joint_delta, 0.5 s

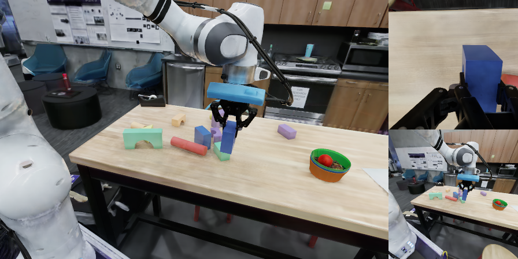R joints -14 -7 -17 -129 0 123 -40, 438 -255 168, 2 3 -100, -15 99 2, 34. Camera -122 -418 494, 78 40 -49, 47 -88 2

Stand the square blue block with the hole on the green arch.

R513420577431475487785466
